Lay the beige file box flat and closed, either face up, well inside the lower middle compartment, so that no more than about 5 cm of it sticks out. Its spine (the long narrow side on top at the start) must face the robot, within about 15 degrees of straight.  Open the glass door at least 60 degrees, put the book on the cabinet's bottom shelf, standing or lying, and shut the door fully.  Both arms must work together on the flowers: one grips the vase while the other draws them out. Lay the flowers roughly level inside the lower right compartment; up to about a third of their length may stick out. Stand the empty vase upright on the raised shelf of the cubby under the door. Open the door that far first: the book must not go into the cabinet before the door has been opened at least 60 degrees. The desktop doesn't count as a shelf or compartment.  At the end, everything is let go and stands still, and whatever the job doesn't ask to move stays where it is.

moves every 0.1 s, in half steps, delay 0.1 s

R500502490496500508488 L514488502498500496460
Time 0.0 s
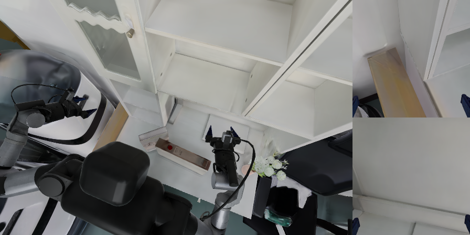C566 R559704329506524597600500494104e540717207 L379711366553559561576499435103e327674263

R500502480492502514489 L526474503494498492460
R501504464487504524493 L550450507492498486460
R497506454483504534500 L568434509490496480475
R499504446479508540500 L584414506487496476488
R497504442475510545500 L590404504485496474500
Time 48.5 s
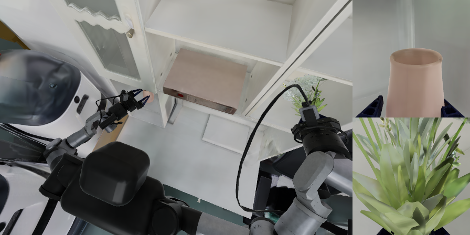C566 R624642320536547580575434505032e562640219 L459707385577492564564500423055e353713298

R489532532490502494490
R489538528488498494490
R494534520488498494490
R494532516490500496490
R496520508494500498490
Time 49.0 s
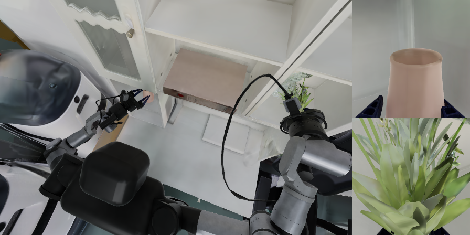C566 R622650327540552576572431510031e563640223 L459707385577492564564500423055e353713298

R496510504
R500504500
R498504500
R498504500
R500504500
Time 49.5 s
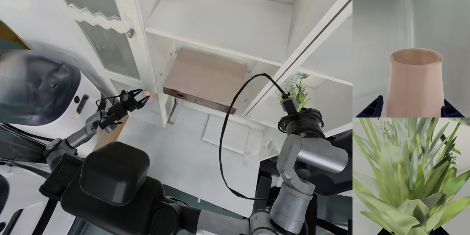C566 R621651327539553575572431511031e563640224 L459707385577492564564500423055e353713298

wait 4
R500502500500500500540 L500500500500500500531
R500500500500500500540 L500500500500500500531
R500500500500500500539 L500500500500500500525
R500498502500500500519 L500502500500500500507
R500498502500500500505 L500502500
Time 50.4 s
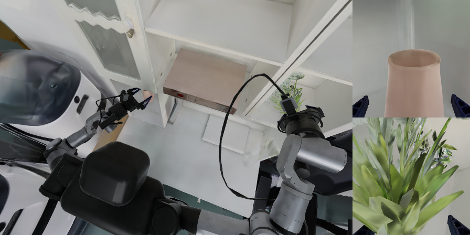C566 R622651327539553575572431511075e563640224 L459706385577491564564500423084e353713298

L498502500
hold
hold
R492494498
R484488494
R474488491 L484498486
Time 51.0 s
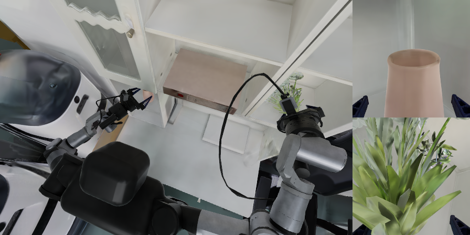C566 R620650327539553575572431511075e562640222 L459707385577491564564500423085e352713296

R470492487 L467496473
R467494475 L447492455
R467490463 L435492443
R471484435 L429492438
R474480413 L431492438
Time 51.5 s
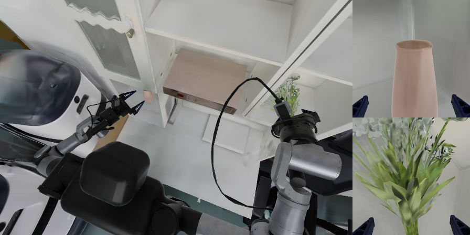C566 R612648318539554575572431511075e561641214 L445706374577491564564501423085e343709284

R480480406 L433492441
R482484412e491536444 L433492443
R487488432e497536464 L449494457
R491492454 L463496469
R496494478 L484496484
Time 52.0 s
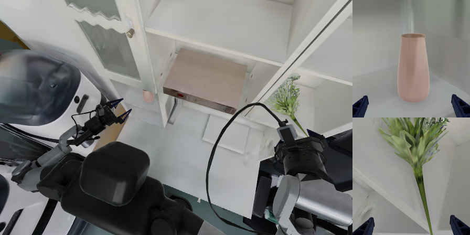C566 R609645298539553575572431511075e559646202 L431705362577492564564501423085e335701267

R498498492 L496496494
L502496498
hold
hold
hold
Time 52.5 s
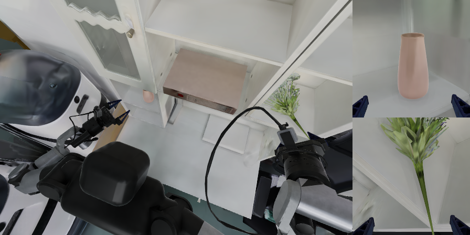C566 R608644297539553575572431511075e558647200 L430704361577492564564501423085e334699265

hold
hold
hold
hold
hold
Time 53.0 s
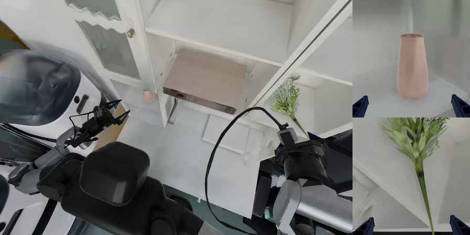C566 R608644297539553575572431511075e558647200 L430704361577492564564501423085e334699265

hold
hold
hold
hold
hold
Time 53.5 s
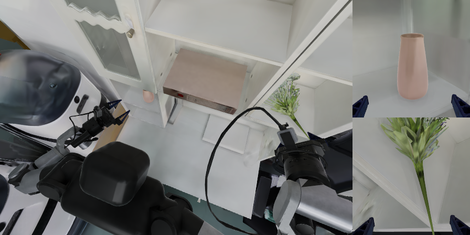C566 R608644297539553575572431511075e558647200 L430704361577492564564500423085e334699265

done
